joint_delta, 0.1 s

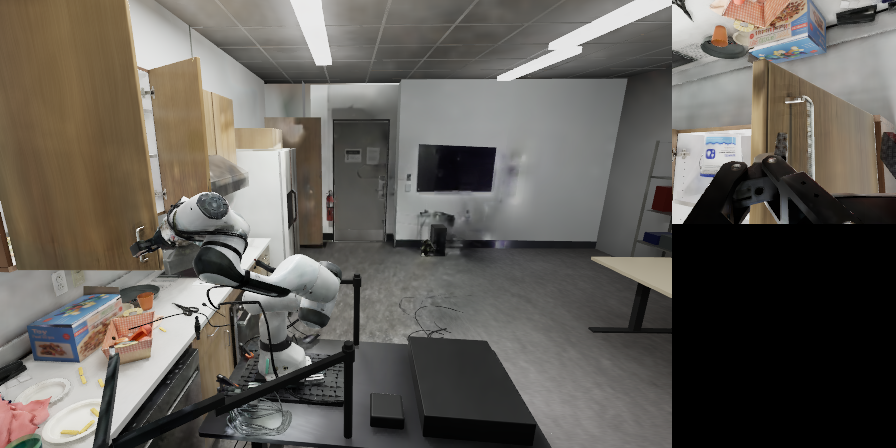R joints -31 -81 49 -104 15 94 44, 236 360 593, 79 -41 -46, 46 89 -1, 70. Camera -377 1211 887, 9 -97 -23, -100 -10 0

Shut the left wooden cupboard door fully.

R477520509539507488514501
